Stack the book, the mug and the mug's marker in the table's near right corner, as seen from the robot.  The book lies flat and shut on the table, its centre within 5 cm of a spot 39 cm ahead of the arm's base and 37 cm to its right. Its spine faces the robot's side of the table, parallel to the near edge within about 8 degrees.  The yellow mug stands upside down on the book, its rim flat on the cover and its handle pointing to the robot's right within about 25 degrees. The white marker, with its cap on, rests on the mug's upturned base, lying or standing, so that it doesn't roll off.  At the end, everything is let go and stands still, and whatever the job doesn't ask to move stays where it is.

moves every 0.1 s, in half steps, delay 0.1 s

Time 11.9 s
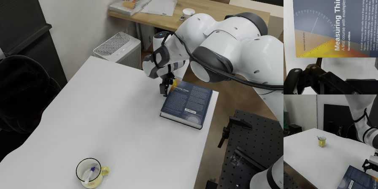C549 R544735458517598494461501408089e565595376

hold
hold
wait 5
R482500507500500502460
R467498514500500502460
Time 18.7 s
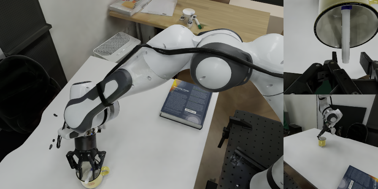C549 R460713333501579439600499500045e554588358

R494510491
R493506493
R493504493
R495504493
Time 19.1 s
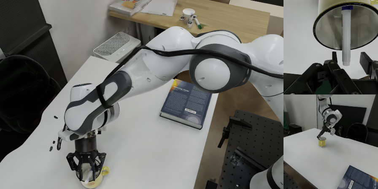C549 R460714332501579439600499500045e553589358

R495504495
R495504497
R496502499
R496500499
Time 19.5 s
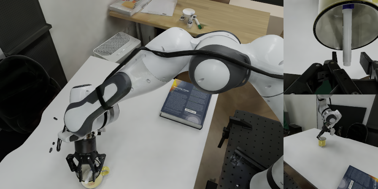C549 R460714332501579439600499500045e553589357

R496498501
R496498501
R496498501
hold
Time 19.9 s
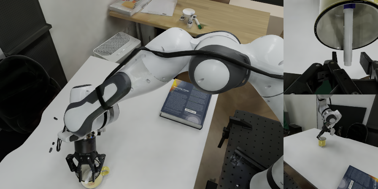C549 R460714332500579439600500500045e553589357

hold
hold
hold
hold
R502500500500500500460
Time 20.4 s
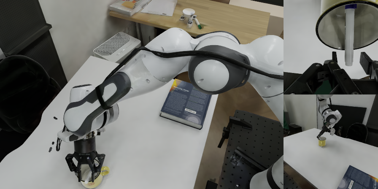C549 R459714332500579439600500500045e553590357

R502500500500500500460
R502498500500500500460
R502498500500500500469
R502498500500500500479
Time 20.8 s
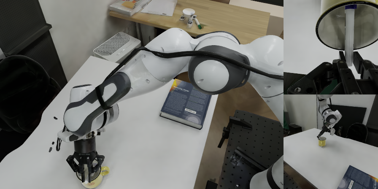C549 R459714332500579439600500500018e553590357

R502496500500500500486
R502496500500500500486
R502496500500500500486
R503482496
R504466493
R502438488
R505412485
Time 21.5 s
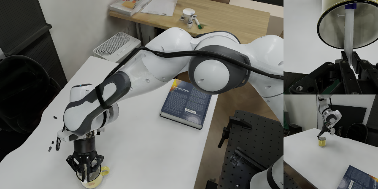C549 R458713332499579438600501499015e553588357

R511376484
R517350485
R536354503504510491490
R553370521509520485490
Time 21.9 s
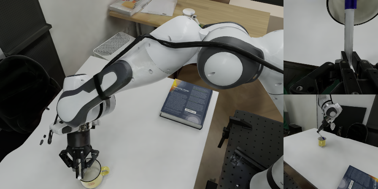C549 R456698330498579438600502500015e556580355

R585422554518538479490
R609466577524552472490
R628502595531564467490
R634518602535570466490
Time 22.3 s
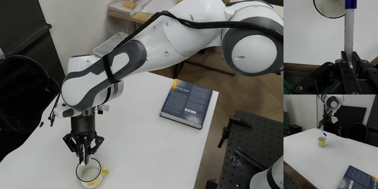C549 R463685338496583445598494483015e565567351

R635526600537572467490
R631530598537572467490
R628540595539570467490
R626550595539568467490
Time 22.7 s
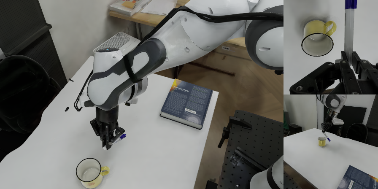C549 R480690355493592461584484448015e572558347

R622564594539566467490
R618572593539566469490
R612584592539564469490
R609592589536564471490
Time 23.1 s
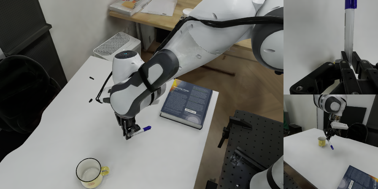C549 R497700371499598479558484420015e573556345

R603600588536564471490
R598608589536562471490
R581612575531552476490
R563614562527544479490
